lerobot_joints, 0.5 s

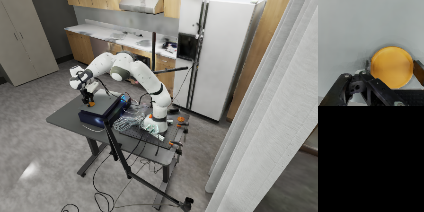R joints -143 35 -35 -99 21 119 -21, 76 -625 147, -2 13 -99, 97 26 1, 67. Camera 932 363 1027, -73 -29 -61, -37 93 0
{"j1.pos": -143.5, "j2.pos": 35.5, "j3.pos": -34.6, "j4.pos": -98.8, "j5.pos": 20.9, "j6.pos": 118.6, "j7.pos": -20.9, "grip.pos": 77}

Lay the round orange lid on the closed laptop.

{"j1.pos": -142.8, "j2.pos": 35.7, "j3.pos": -35.1, "j4.pos": -98.7, "j5.pos": 20.7, "j6.pos": 118.4, "j7.pos": -20.1, "grip.pos": 99}
